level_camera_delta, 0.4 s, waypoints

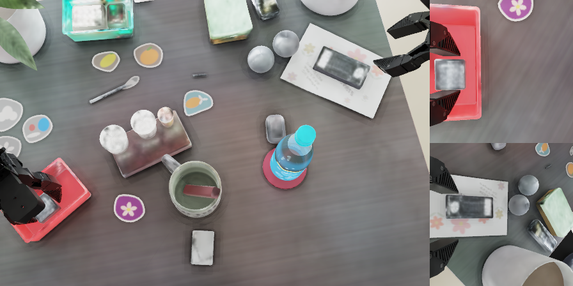R 332 848 423, -45 87 22, 45 0 89, 68. L -337 939 131, 14 98 -16, -75 0 -67, 52. Camera 967, 0 96 27, 100 0 0

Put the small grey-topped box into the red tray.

R500500500 L501474499500500500501
